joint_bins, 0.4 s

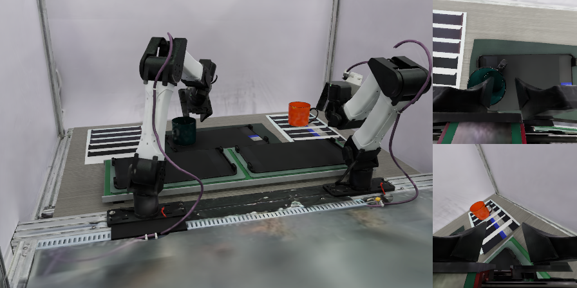R joints 2 60 8 52 41 16, 300 -394 152, 79 -61 0, -59 -76 -27, 88. L joints -31 114 84 -16 -28 -25, 468 93 101, 77 6 -63, 9 -100 1, 51. Camera -914 343 565, 90 -22 -38, -24 -97 0

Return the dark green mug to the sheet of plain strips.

128 128 128 128 128 128 255 128 128 128 128 127 128 152
